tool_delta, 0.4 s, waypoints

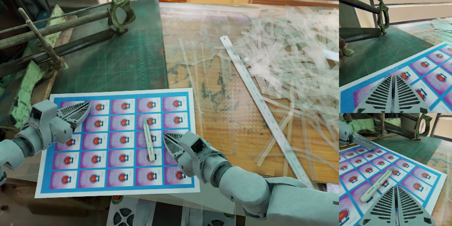R -39 781 245, -56 60 57, 72 1 70, 3. L -304 781 354, 39 59 70, 87 1 -49, 3. Camera 802, -4 92 39, 100 4 0

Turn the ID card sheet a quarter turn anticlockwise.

R503518507498499501500 L503499504500500500501
